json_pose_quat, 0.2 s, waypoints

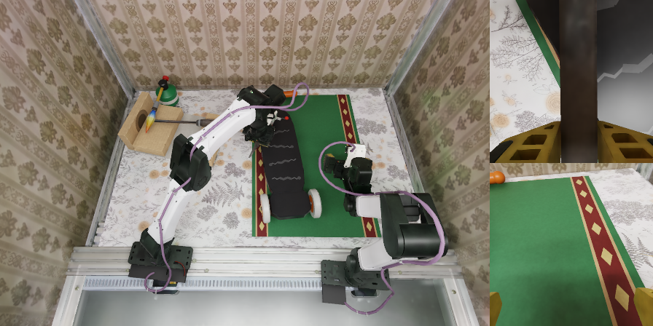R 377 -287 82, 90 -2 -43, -2 -100 -1, 93. L 392 18 130, 14 -5 -99, -30 -95 0, 21. Camera -149 -9 938, 48 7 -87, 10 -99 -3
{"right": {"position": [0.377, -0.287, 0.082], "rotation": [0.002, 0.846, -0.011, 0.533], "gripper": 0.093}, "left": {"position": [0.392, 0.018, 0.130], "rotation": [0.012, 0.985, -0.152, 0.075], "gripper": 0.021}}

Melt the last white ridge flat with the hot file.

{"left": {"position": [0.394, 0.018, 0.112], "rotation": [0.003, 0.987, -0.152, 0.060], "gripper": 0.000}}
